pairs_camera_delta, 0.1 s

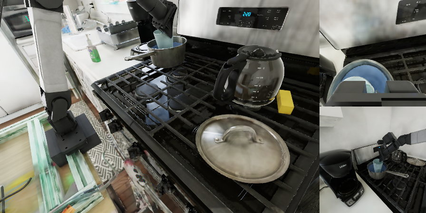R 42 -311 678, 66 17 73, 54 57 -62, 7. Camera 352, -12 -78 -62

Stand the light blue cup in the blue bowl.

position x=+4 y=+5 z=+10 rotation rx=-0.6 ry=-0.6 rz=+0.6 grip=-7
